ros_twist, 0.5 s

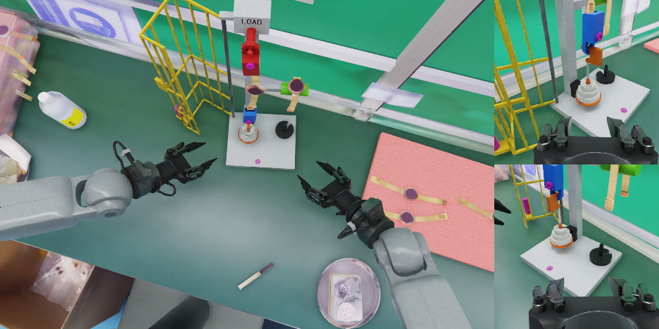R 530 -237 116, 50 65 -57, 79 -61 0, 64. L 505 32 111, 67 -50 -54, -60 -80 -1, 53. Camera 295 -137 997, 23 7 -97, 28 -96 0

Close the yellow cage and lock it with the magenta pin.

right_twist: {linear: {x: 0.000, y: 0.000, z: 0.000}, angular: {x: 0.00, y: 0.00, z: 0.00}}
right_gripper: {position: 0.065}
left_twist: {linear: {x: -0.025, y: 0.126, z: -0.001}, angular: {x: 0.11, y: 0.12, z: -0.23}}
left_gripper: {position: 0.054}
